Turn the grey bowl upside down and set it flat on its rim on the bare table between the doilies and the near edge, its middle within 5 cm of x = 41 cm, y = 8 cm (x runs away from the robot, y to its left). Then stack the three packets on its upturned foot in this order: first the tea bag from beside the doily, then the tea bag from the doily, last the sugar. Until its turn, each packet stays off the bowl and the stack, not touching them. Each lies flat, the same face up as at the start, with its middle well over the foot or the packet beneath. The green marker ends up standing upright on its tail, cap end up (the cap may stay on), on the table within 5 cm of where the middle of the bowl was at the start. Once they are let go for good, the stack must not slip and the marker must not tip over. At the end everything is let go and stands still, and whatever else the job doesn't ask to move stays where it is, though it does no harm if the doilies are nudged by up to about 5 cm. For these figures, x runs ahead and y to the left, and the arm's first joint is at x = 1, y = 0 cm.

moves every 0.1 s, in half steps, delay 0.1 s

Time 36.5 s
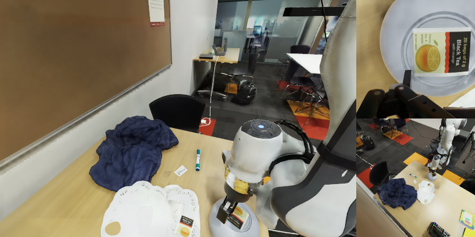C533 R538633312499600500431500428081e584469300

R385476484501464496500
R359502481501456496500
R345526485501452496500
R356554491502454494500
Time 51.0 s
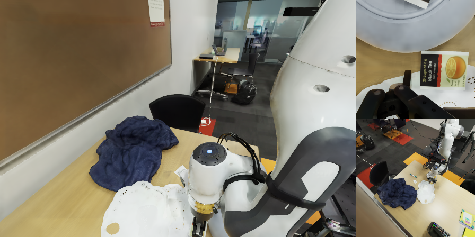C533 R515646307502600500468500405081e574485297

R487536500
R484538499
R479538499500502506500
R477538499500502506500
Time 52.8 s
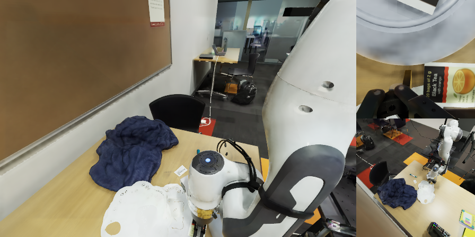C533 R516653307503600500468501405081e572491297

R500500500
hold
hold
R500500500500500500460
R500500500500500500460
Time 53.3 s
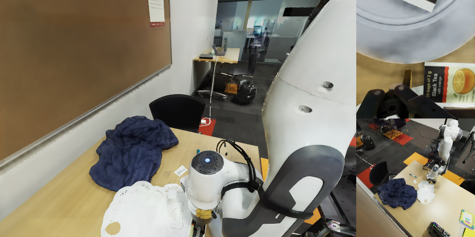C533 R516653307503600500468501405079e572491297

R504502501500500500460
R509508505501502498460
R512512508501502498460
R512512508501502498460
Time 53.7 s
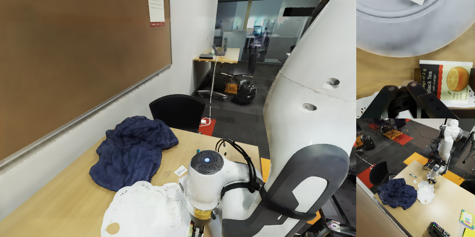C533 R514651306502600500469501405060e572490297

R513512506501502498460
R511512506
R511512506
R511512506
R511512506
R506478506
R504444506
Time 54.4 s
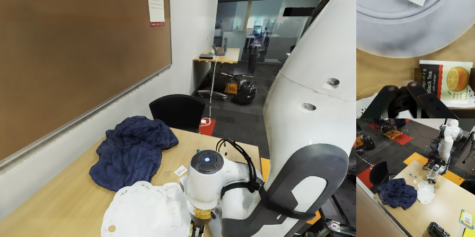C533 R514651306502600500468501405060e572489297

R511414506501508498490
R517388499499514497490
R538378493498524499490
R560378490498534499490
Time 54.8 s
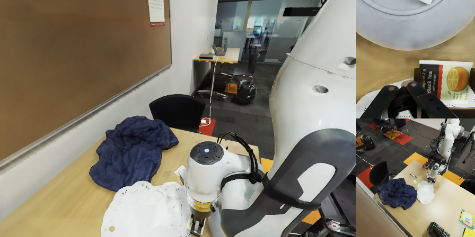C533 R515644309503600501464502407060e575484296

R585396490498538499490
R602416489498540499490
R592436490498534499490
R589456493499530502490
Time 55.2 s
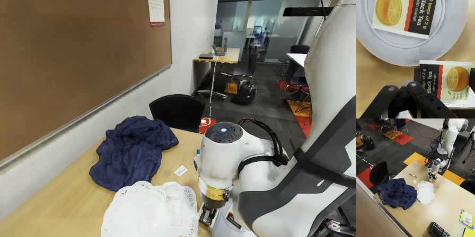C533 R525632308504600499447502415060e581472295

R579470496501526504490
R573478496501524504490
R557482493501518504490
R543486491501514504490
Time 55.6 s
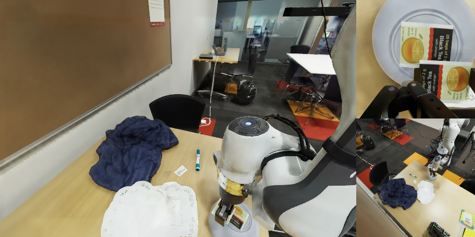C533 R537630309505600499436503423060e585466295

R529490488500510506490
R523492488498508506490
R516494489498506506490
R513494492498504506490
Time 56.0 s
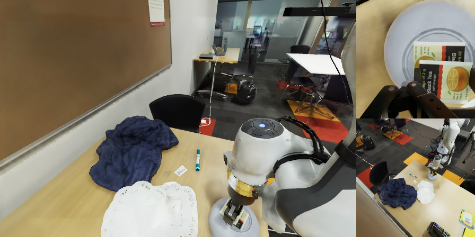C533 R543631309505600500432503426060e586466294

R511494493498504506490
R511496493498504506490
R511496493498504506490
R504494493498504506490
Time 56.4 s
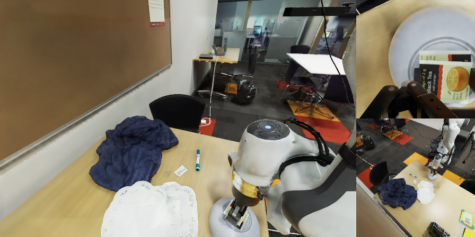C533 R546632309505600500431503428060e586466295

R498494493498502506490
R494492494498502506490
R492492493
R492492493
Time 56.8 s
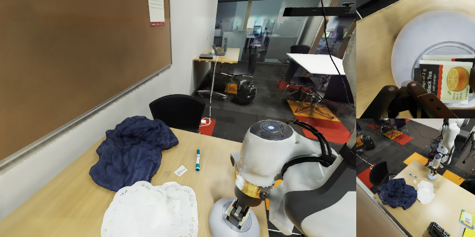C533 R547632309505600500430503429060e586466296

R492492493
R493492496
R497492497
R498492499
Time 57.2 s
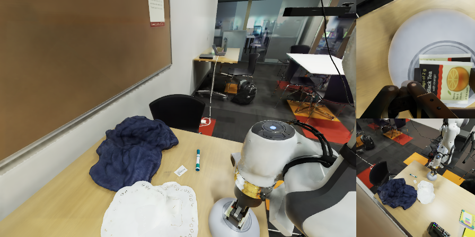C533 R546632308503600499430502429060e586466297

R500494500
R500494500
hold
hold
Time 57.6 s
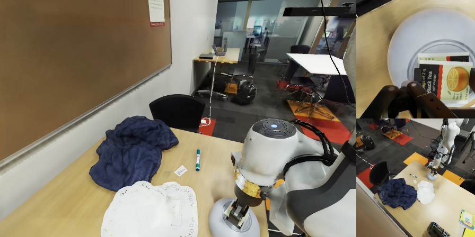C533 R546631308502600499429501429060e586465297

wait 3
R499508497
R497516495
R497520495
R497524497
R496524499
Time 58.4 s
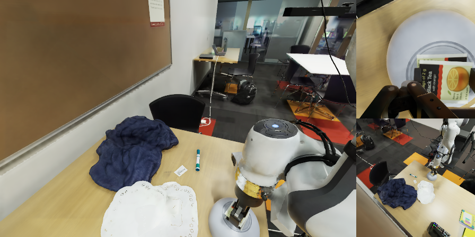C533 R546631307502600499429501429060e587465297

R495522503
R492520504502498501517
R492518506502498501517
R491516503502500501517
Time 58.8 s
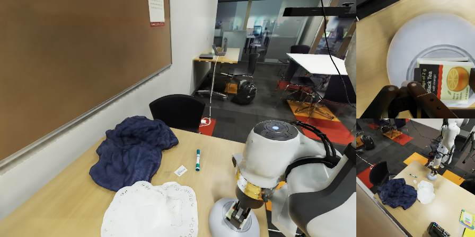C533 R547632307503600498430501429063e586465297

R491516503500500500510
R491512503
R493508502
R497504501
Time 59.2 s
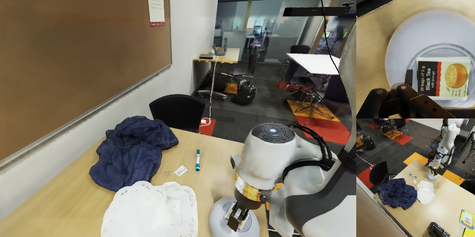C533 R546634307503600499430501429077e585467297

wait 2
R501496498
R501496498
R501496498
R500494500
R500494500
R502480501
R500466500
R484454522
